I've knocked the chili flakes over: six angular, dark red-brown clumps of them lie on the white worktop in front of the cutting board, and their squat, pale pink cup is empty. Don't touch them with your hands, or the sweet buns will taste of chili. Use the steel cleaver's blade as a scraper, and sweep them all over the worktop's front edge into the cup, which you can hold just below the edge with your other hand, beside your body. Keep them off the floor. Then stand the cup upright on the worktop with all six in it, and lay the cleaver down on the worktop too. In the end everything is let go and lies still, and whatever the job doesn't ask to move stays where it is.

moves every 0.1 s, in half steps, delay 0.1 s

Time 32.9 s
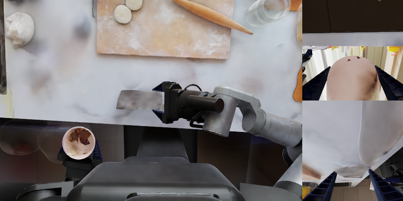C599 R497703223444583500499499400072e600644197 L430704190516510598401499516098e421636123

R557514519502504500490 L496496602512488499490
R539522516 L498498604512490497490
R529526510 L500498602512492497490
R516522507 L501512574508494500490
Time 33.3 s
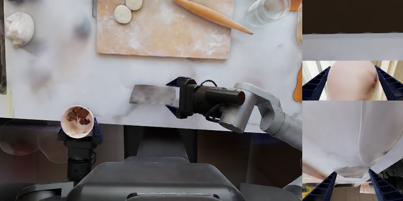C599 R507706226444583502497500400072e607637193 L429703210509503600400500509098e424641126

R512522503 L501524546
R506516500 L499528518
R502512498 L496516506
R498508498 L498510500
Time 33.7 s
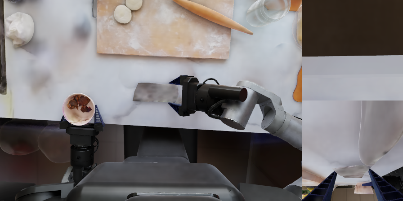C599 R510710227445583502497501400072e607637192 L430707218507500600400500507098e425647132

R500506498 L498506502
R500504498
R500504498
R500504498
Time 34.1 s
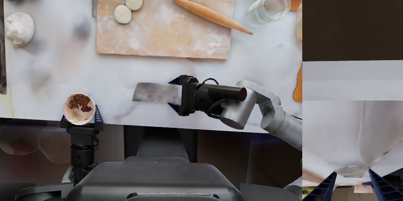C599 R509710227444583502497500400072e607637192 L430708218507500600400500507098e426648133

R500502498
R502502498
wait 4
R502502498500500500517 L500500500500500500514
R500502498500500500517 L500500500500500500507
R502502498500500498515 L500500500500500500506
R500498502
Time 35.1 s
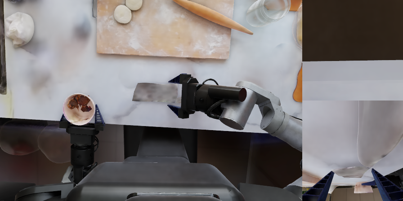C599 R509711227444583502497500400086e607637192 L429708219507500600400500507102e426648133

R498496502
R498498502
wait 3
R502484502 L499502488496498498500
R504472500 L499502476492498498500
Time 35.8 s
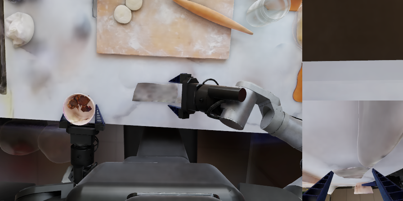C599 R509710227445583502497500400087e608637192 L429708218507500600400500507103e426648132

R514448505 L497498456484496501500
R518428507 L496492442478496501500
R519422513 L498484436476494499500
R517424513 L498476442476494499500
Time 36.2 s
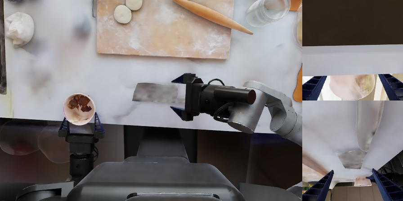C599 R512699227445583502496500400087e611631193 L428708209503513599400500503103e426639124

R515444513 L499478456482496501500
R511460511 L500482468488496501500
R506482504 L501490486
R504494502 L500496496e488492499
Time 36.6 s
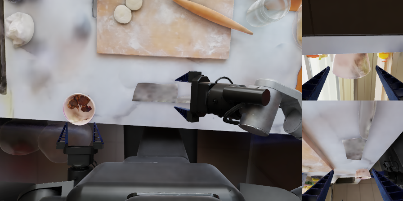C599 R514688229444583502497500400087e614624195 L428704201500524597400500500103e427627116

Le486500503
L504500500
L504500500
hold
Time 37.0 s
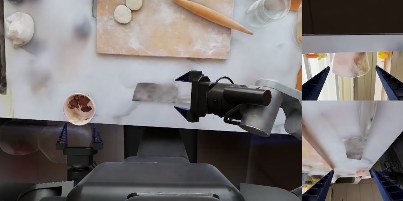C599 R514688229445583502497501400087e614624196 L428704201499524597400500499103e425626116

hold
hold
hold
hold
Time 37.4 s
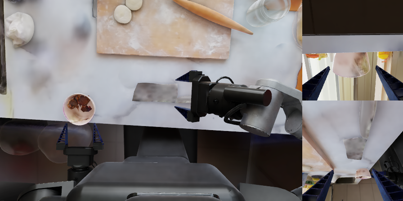C599 R514688229445583502497501400087e614623196 L428704201500524597400500500103e426626116

hold
hold
hold
hold
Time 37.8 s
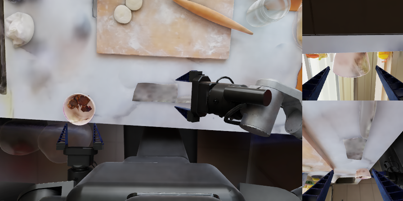C599 R514688229445583502497500400087e614623196 L428704201500524597400500500103e425627116

hold
hold
hold
hold
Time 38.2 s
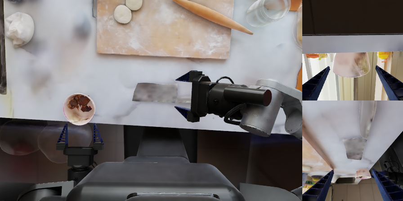C599 R514688229445583502497500400087e614623196 L428704201500524597400500500103e425627116

done
